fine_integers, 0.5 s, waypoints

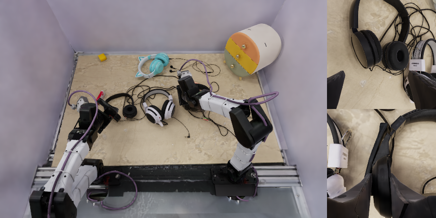R 381 -95 65, 66 14 -74, 23 -97 2, 24. L 261 266 111, 77 -1 -64, 48 -65 58, 90. Camera -161 15 954, 48 0 -88, -1 -100 0
38068,-9549,6543,-28535,-3467,-11082,2423,26122,26557,11071,23288,10605,10859,8980

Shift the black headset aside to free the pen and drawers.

39471,-8701,5872,-27978,-3047,-12101,0,26128,26558,11079,23286,10605,10863,8980
